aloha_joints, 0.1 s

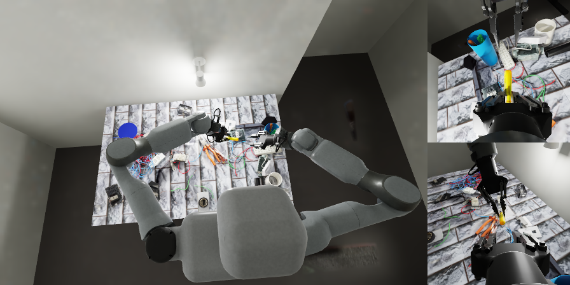R joints 60 13 -111 115 67 -20 -28, 442 -155 255, 30 64 -71, 91 -42 0, 38. L joints 151 61 -102 -89 -38 20 41, 481 -65 199, 3 -55 -84, -93 29 -22, 16. Camera 53 41 1354, 33 -1 -94, -7 -100 -1
[2.642, 1.072, -1.783, -1.552, -0.665, 0.350, 0.709, 0.18, 1.050, 0.226, -1.938, 2.002, 1.172, -0.342, -0.489, 0.42]

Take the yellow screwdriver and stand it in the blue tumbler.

[2.641, 1.074, -1.787, -1.551, -0.666, 0.348, 0.712, 0.00, 1.050, 0.226, -1.938, 2.002, 1.172, -0.342, -0.489, 0.43]
